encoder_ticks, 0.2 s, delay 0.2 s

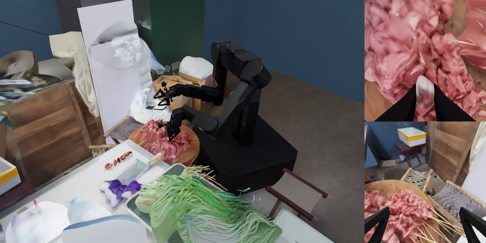R joints 1 5 -2 -113 -6 0 43, 445 -233 206, 94 1 -35, 1 -100 0, 99. L joints 47 -12 -82 86 59 67 -61, 440 12 67, 30 -2 -96, -10 -100 -1, 24. Camera 843 1303 1116, -29 -77 -56, -94 35 0
2058,2109,2027,759,1976,2050,2537,99,2583,1915,1113,3023,2717,2815,1351,24

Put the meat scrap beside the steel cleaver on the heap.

2058,2109,2027,759,1976,2050,2537,99,2574,1921,1111,3020,2718,2819,1352,40
